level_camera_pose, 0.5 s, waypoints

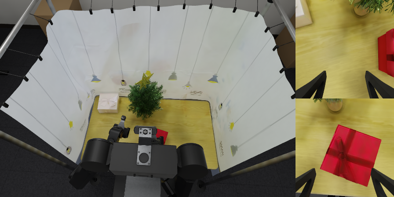R 38 1172 382, -1 83 56, 100 -1 2, 89. L -164 1173 450, 15 87 48, 95 0 -31, 63. Camera 1380, 0 86 51, 100 0 0
R509793345499583556600499502089 L459793363515587548595500469063

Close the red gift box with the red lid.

done
